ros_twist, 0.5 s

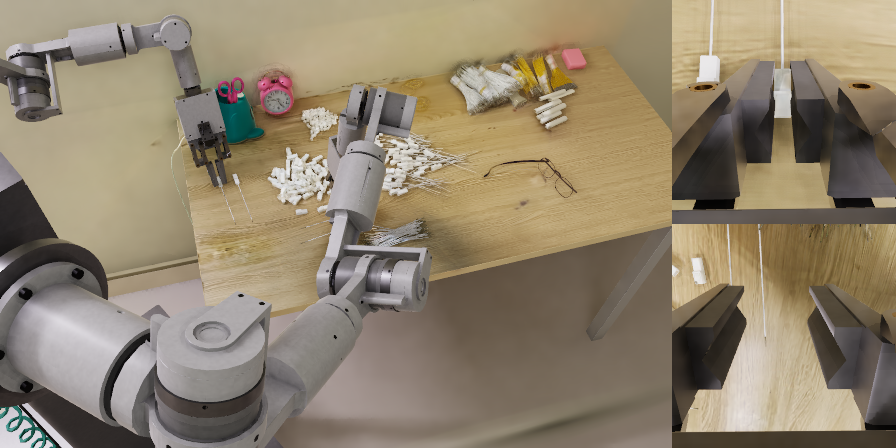R 531 -63 129, 6 15 -99, -34 -93 -16, 33. L 441 260 19, -16 -44 -88, -94 35 0, 8. Camera -33 -652 1188, 40 43 -81, 73 -68 0

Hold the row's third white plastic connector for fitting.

right_twist: {linear: {x: 0.000, y: 0.000, z: 0.000}, angular: {x: 0.00, y: 0.00, z: 0.00}}
right_gripper: {position: 0.034}
left_twist: {linear: {x: -0.002, y: -0.003, z: 0.040}, angular: {x: 0.00, y: 0.00, z: 0.00}}
left_gripper: {position: 0.030}
